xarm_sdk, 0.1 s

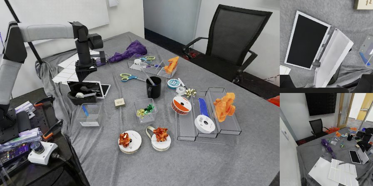R 374 13 144, -12 -4 -99, -35 -93 8, 44. Camera 269 -727 623, 40 63 -67, 81 -58 -6
arm.set_servo_cartesian([374.3, 12.9, 144.3, 175.6, 5.7, -20.9])
arm.set_gripper_position(501)

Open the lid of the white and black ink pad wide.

arm.set_servo_cartesian([382.8, 11.4, 130.1, 176.1, 1.7, -36.4])
arm.set_gripper_position(481)
